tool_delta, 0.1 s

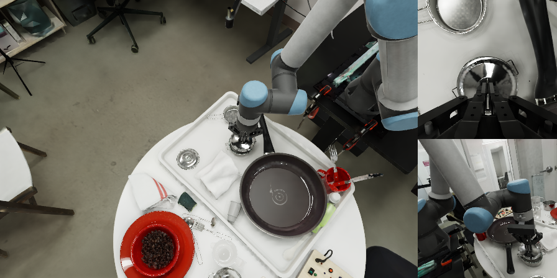R 120 924 461, 0 100 0, 98 0 -18, 3. Camera 1017, -1 90 44, 100 1 0

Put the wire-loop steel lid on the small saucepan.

R512496487499500515497
